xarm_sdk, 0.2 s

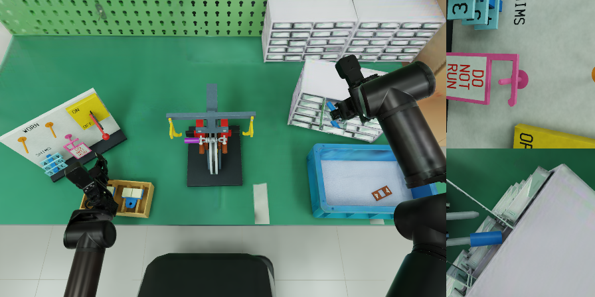R 620 -366 233, 34 5 -94, 37 -92 8, 20. L 503 462 84, 77 55 -31, 60 -80 6, 80. Camera 138 -19 990, 43 1 -90, 2 -100 0
right.set_servo_cartesian([619.7, -366.0, 233.4, 175.2, -19.3, 23.5])
right.set_gripper_position(159)
left.set_servo_cartesian([503.4, 461.7, 84.4, 168.2, -71.8, 48.1])
left.set_gripper_position(642)

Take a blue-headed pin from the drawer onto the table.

right.set_servo_cartesian([621.1, -366.9, 211.3, 174.7, -18.5, 23.8])
right.set_gripper_position(173)
left.set_servo_cartesian([506.6, 467.1, 81.7, 179.7, -72.9, 37.1])
left.set_gripper_position(649)
